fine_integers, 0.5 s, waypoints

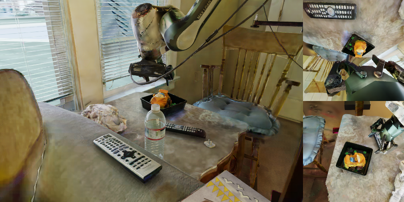R 671 43 157, 9 -49 -87, 97 24 -3, 88. Camera 222 786 449, 50 -77 -40, -83 -55 2
67089,4344,15735,16554,21440,-4824,8795

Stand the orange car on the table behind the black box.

70045,-268,7931,17106,20379,-5046,8795
